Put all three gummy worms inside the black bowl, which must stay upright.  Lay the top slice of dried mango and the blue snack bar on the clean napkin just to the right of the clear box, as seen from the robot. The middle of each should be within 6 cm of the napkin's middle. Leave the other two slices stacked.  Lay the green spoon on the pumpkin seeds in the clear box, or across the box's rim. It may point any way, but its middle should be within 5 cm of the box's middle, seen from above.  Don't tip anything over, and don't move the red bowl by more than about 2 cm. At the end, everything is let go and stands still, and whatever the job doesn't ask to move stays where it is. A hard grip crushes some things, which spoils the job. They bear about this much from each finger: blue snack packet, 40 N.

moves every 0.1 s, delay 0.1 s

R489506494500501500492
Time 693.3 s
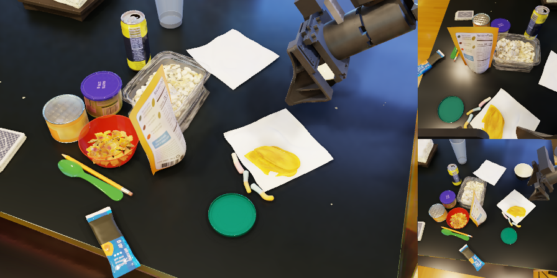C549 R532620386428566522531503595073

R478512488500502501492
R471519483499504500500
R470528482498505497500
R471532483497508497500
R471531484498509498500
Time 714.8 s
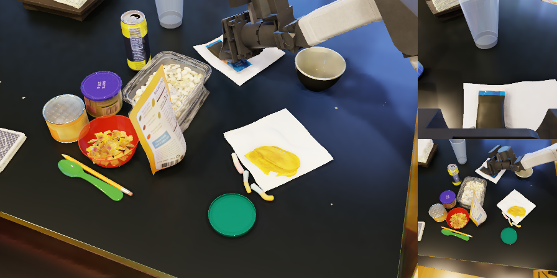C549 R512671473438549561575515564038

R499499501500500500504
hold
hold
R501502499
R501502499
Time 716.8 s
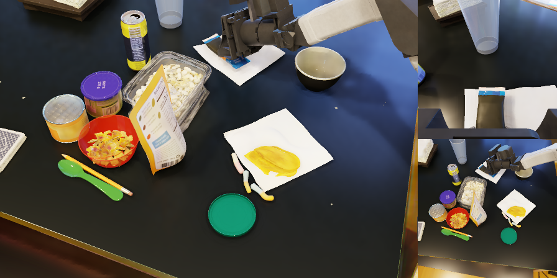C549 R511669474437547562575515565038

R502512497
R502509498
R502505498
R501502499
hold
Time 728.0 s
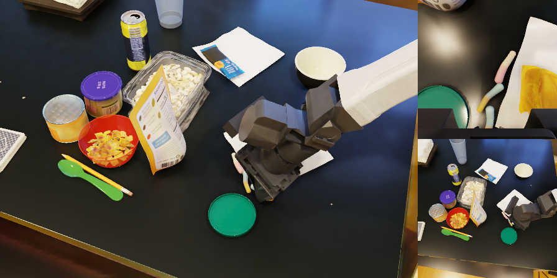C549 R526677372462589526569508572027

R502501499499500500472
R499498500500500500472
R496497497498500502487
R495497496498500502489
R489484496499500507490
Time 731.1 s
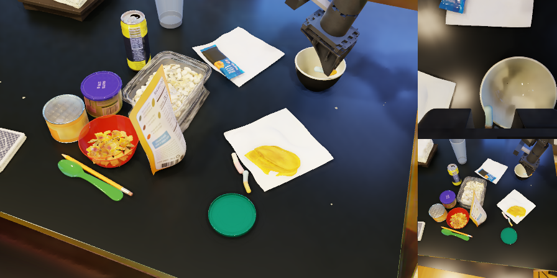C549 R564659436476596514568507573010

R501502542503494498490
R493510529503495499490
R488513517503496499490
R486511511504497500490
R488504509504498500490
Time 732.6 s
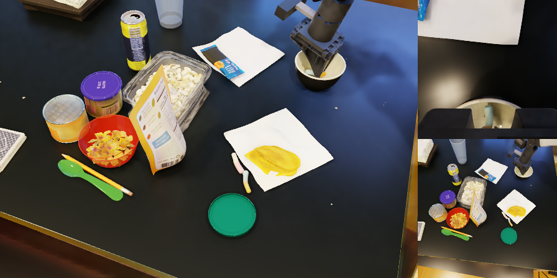C549 R564673450479597513565504576010

R493499499
R493498500
R493498499
R493498499
R494498500
R497498500
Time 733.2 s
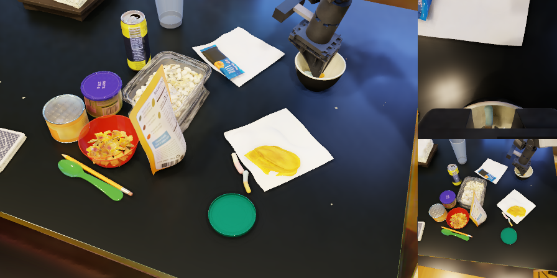C549 R563674449480597513564503577010

R499498501
R499498502
R499498501
R499498501
R499498501
R499498501
R499498501
R499498501
R499498501
R499498501
R499498501
R499498501
R499498501
R499498501
R499498501
R499498501
R499498501
R499498501501500500523
R499499501501500500523
R500498501501500500520
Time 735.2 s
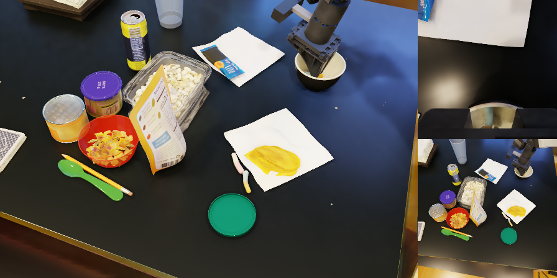C549 R562674449480597513564503577022

R500498502
R501499502
R500499502
R498484506504500503500
R495469510508500505500
R492452504509499507500
R489439497508497508500
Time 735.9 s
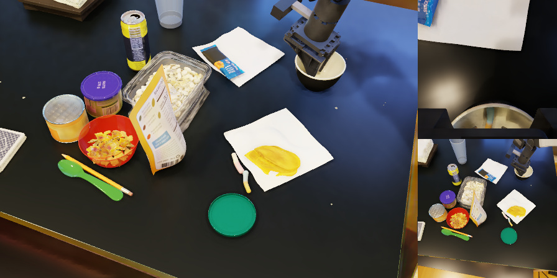C549 R561670451478596516564501577033

R485438484507496508500
R480446475506495509500
R480463465504495508500
R482477460502495508500
R486494455500496506500
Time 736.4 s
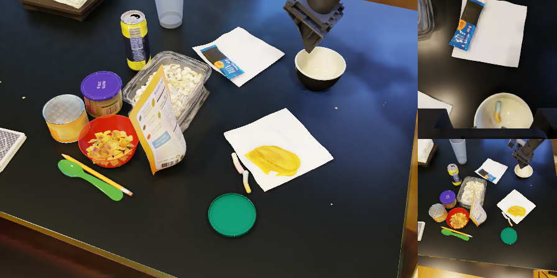C549 R554647445467591527559497580033

R488506454498497505500
R490513453497497504500
R491515454497498504500
R492514454498499503500
R492514454498499502500
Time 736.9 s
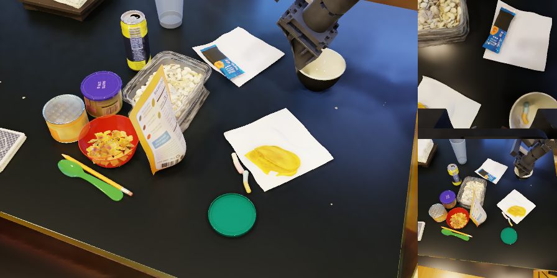C549 R546647429458586528554499584033

R493514455498500501500
R495515457498501501500
R496516459
R496516459498502499500
R496517460499502499500
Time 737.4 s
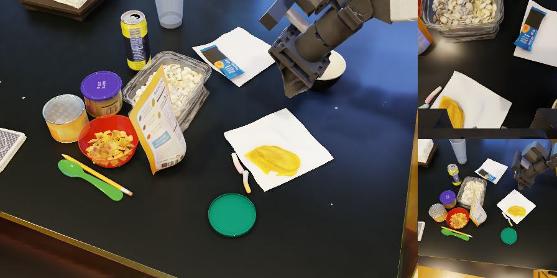C549 R539649412453584526551501586033

R497518460
R502515473499502498500
R504517478499503499500
R504518481
R504520478
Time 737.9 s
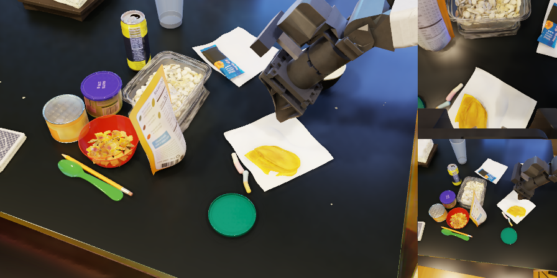C549 R534653400451583527550502586033

R506517483499501497500
R507517489
R508519492
R509521492499501497500
R510522491498500497500
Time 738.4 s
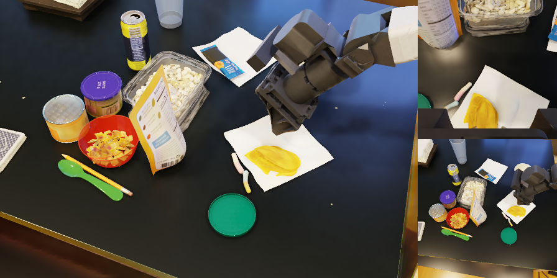C549 R532656395450582528551502586033

R510521492498500496500
R510521491498500496500
R509521492498500496500
R510521492498500496500
R511519494498500495500
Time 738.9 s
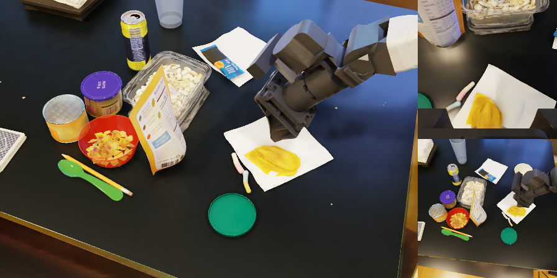C549 R532659394449581528550502586033

R511518494498500495500
R511517495498500495500
R511517495498500495500
R511517495498500495500
R511517495498500495500
R509514496499500496500
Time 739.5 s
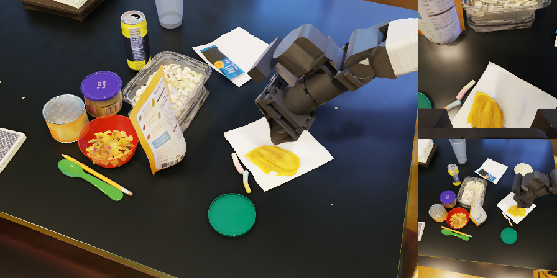C549 R532660393450582527551502586033

R505508498
R502503500
hold
hold
R501510500500500500528
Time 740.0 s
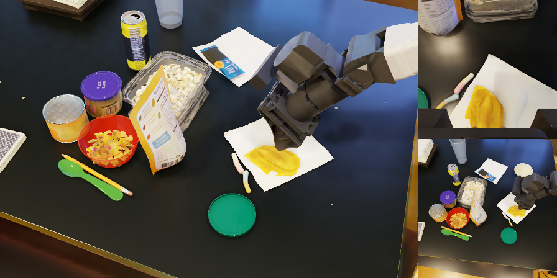C549 R534663392452584527551502586033

R501517500500500499528
R504521499499501498515
R504518499
R502513499
R501510500
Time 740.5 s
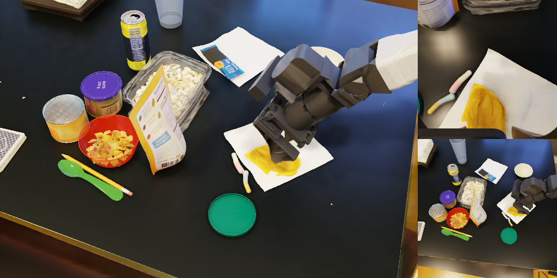C549 R535670392452584527551502586061

R501509500
R501509499
R501509499
R501508499
R501505499
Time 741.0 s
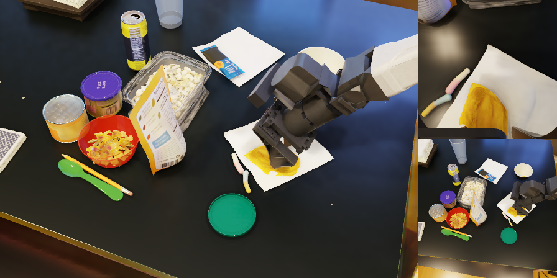C549 R535673392452584527551502586061

R501502499
hold
hold
hold
R499499500500500500474
R499500500500500500474
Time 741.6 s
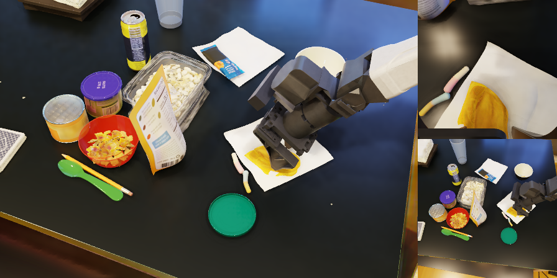C549 R535675392453584527551502586054

R499499500500500500488
R499500500500500500492
R499500500500500500492
R499499500500500500492
R499499500
R499499500
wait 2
R493486503502500505490
R487472505503500509490
R488463516503502507490
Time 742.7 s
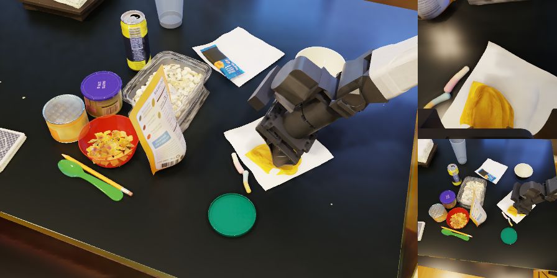C549 R535674392453584527551502586042

R489455527502505505490
R490457539501506504490
R493463548501506504490
R497474548500504502490
R500483546499501500490
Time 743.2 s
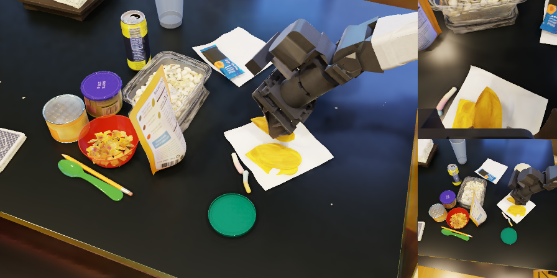C549 R533663403454583531559502581042

R501487544499500499490
R500486545499499500490
R500486546500498500490
R500486547
R501488547500497501490
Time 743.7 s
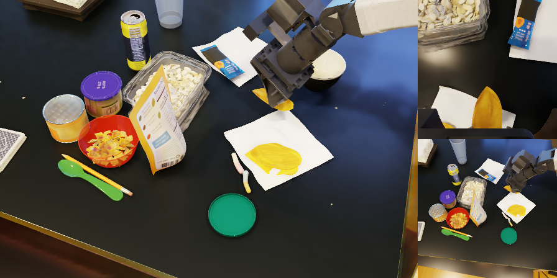C549 R535660421459586531563502578042

R502488547500497501490
R502489547500497501490
R503489547500496501490
R503490548500496501490
R503490548501496502490
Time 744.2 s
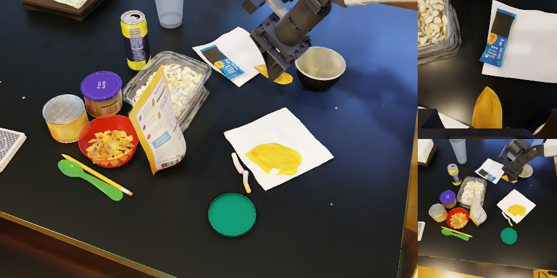C549 R537659439461587529563502577042

R502491549501496502490
R502492548501497502490
R500494549501497502490
R499496548501497502490
R496499548502498502490
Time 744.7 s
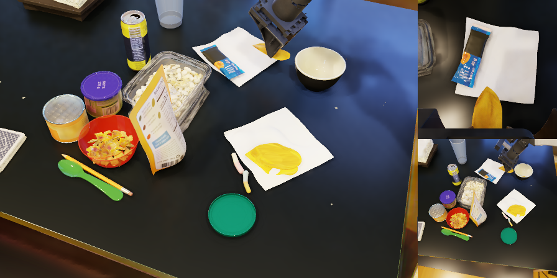C549 R537658455461588528563503578042

R495502547502499502490
R489507542503500503490
R484512538503501504490
R483517529503502503490
R486518521502502503490
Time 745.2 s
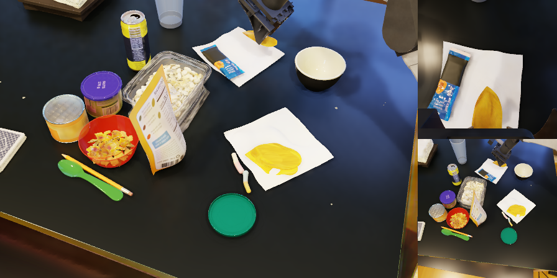C549 R532663473460586530563502577042

R489516516502503503490
R493507514503503503490
R495504512503503503490
R496504510503502502490
R497507508502502502490
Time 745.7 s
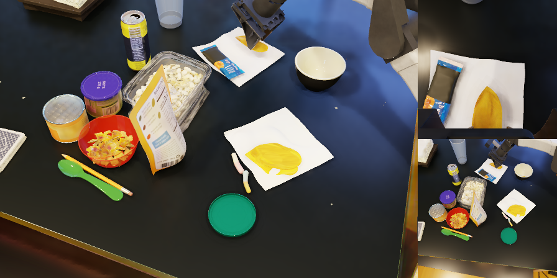C549 R528669478459585533565503576042

R499512505
R500515502
R501518500
R502520500
R501519500499501499490
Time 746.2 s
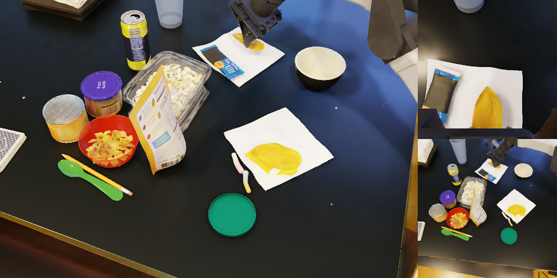C549 R527670480457583535566502575042

R501515500
R502511498
R502507498
R502506498
R502506498
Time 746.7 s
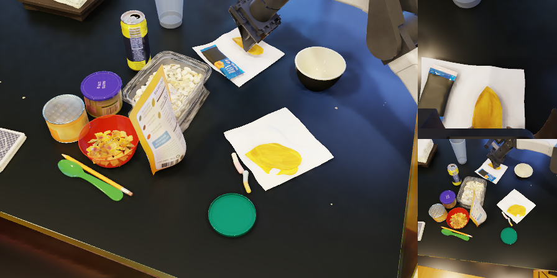C549 R527673481457583536567502574042

R502506498
R501503499
hold
hold
hold
R500499500500500500515
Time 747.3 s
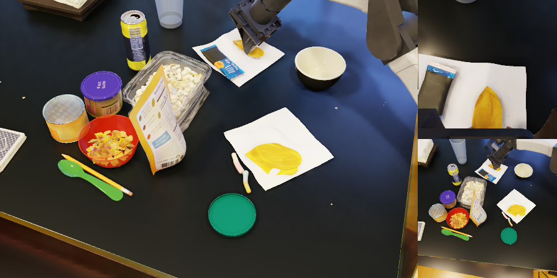C549 R527675480458584535567502574042

R500500500500500500515
R500500500500500500512
hold
hold
hold
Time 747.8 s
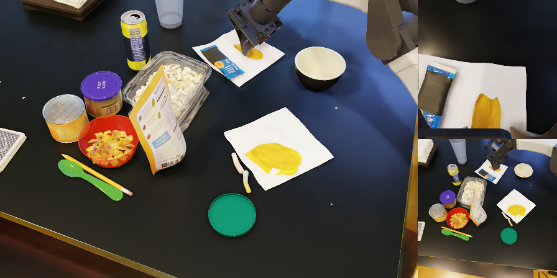C549 R527675480458584535567502574057

hold
R497481504503500502500
R495462508506500505500
R487452501506501505500
R480442494506502506500
R469444487506504507500
R464450482504506508500
R474457488504505507500
R478467492503506507500
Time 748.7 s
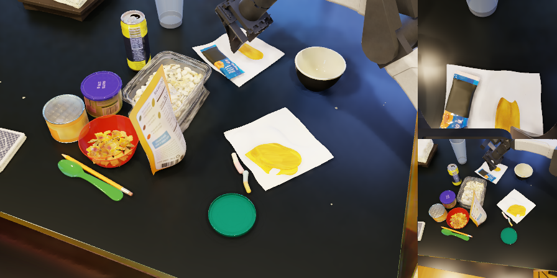C549 R518668474457583536568504573057

R483474496503507506500
R483476497502508506500
R485476499503506506500
R486481500503504505500
R490489501502504504500
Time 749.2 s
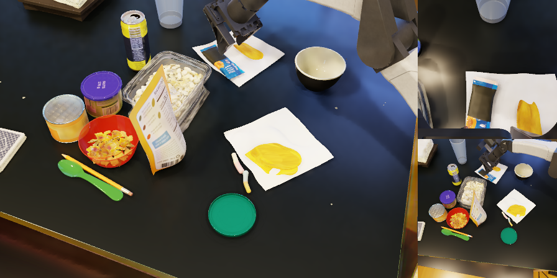C549 R512666470457582538573507568057

R492492502502503504500
R493495502502503503500
R495500499501502502500
R497503497
R498504496499502501500
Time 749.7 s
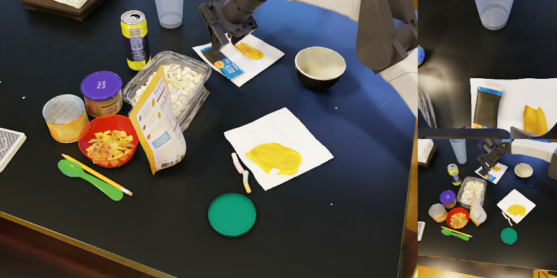C549 R510667470456580540575508566057

R498499497
R498495499
R499494500
R499493500
R499492501
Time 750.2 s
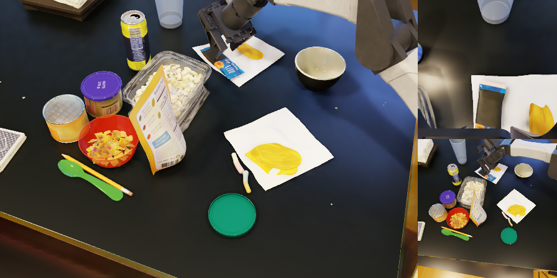C549 R509669469456581540576509565057

R499492501
R499492501
R499492501
R499492501
R499493501
R499493501
R499493501
R499493501
R499493501
R499493501
R499493501
R499493501
R499494501
R499495501
R500497500
hold
